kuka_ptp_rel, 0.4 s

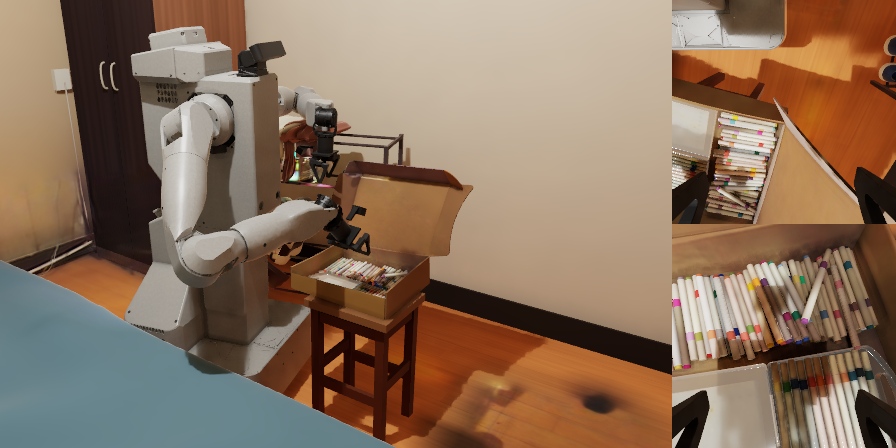R joints -32 -46 64 124 -50 -54 -6, 423 24 151, 32 56 -76, 89 -45 4, 89. L joints -52 81 44 -154 -8 -33 90, 219 268 301, -3 -4 -100, 0 100 -4, 89. Camera 973 -1649 877, -33 88 -34, 94 35 0

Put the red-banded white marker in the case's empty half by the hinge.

R: PTP_REL {A1 -12.90, A2 1.27, A3 13.09, A4 -1.89, A5 -1.14, A6 0.01, A7 2.19}
L: GRIP(88.9)
